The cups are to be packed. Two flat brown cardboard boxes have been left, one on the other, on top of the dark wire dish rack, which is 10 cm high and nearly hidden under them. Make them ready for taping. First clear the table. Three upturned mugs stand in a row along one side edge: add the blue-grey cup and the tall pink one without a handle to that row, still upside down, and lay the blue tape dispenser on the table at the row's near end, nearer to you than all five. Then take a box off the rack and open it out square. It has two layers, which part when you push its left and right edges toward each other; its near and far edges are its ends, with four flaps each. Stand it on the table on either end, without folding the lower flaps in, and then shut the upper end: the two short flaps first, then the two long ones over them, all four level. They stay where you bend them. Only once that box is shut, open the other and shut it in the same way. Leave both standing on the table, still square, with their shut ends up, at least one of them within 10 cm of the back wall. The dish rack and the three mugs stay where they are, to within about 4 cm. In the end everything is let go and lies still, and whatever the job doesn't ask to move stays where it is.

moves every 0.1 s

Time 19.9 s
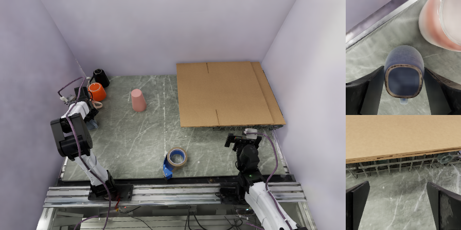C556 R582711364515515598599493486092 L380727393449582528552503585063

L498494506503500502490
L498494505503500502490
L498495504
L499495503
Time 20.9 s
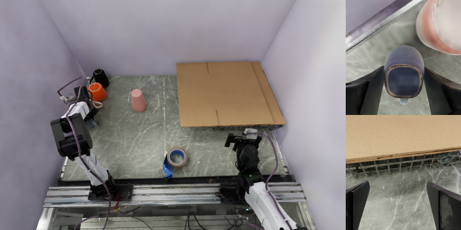C556 R582711364515515598599493486092 L380726395448580530552502585063

L500497500
L500497500
L500497500
L500497500
L500497500
L500497500500500500530
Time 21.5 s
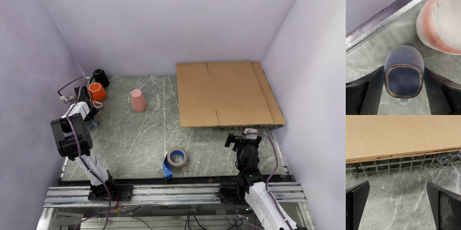C556 R582711364515515598599493486092 L380726395448580530552502585063

L500498500500500500530
L500499500500500500529
hold
L501505499
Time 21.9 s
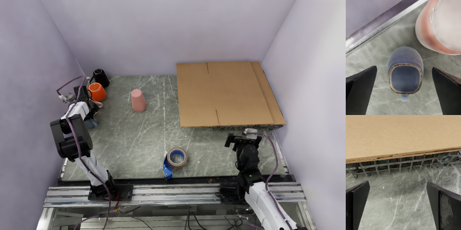C556 R582711364515515598599493486092 L379724395447579531552501586091

L502506499
L502506499
L510491489496499498500
L518475479493499497500
L528459479493500497500
L532442486497500498500
